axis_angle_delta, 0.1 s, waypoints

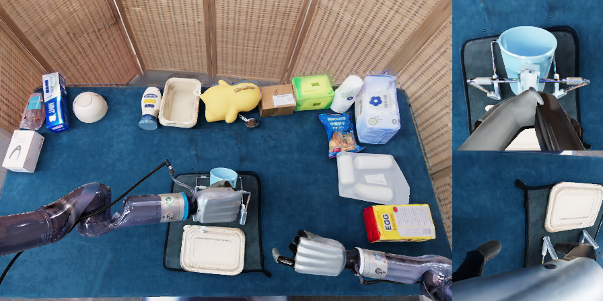R 266 -196 135, 16 40 -90, -3 92 40, 68, tips 1 82 133, -4 140 146, -20 74 102, -28 69 77, -43 71 65. L 388 -20 166, 26 0 -96, -8 -100 -3, 21, tips 1 95 115, 20 120 140, 28 80 100, 37 74 77, 49 74 66. Camera 236 -29 864, 38 0 -93, 1 -100 1

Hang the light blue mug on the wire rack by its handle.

right position: 0.0 0.0 0.0; rotation: -0.68 -0.02 0.74 0.4; gripper: 6.7
left position: -0.2 0.1 -0.5; rotation: 0.79 -0.44 0.43 0.2; gripper: 0.1; thumb: 0.0 0.0 0.0; index: 0.0 0.0 0.0
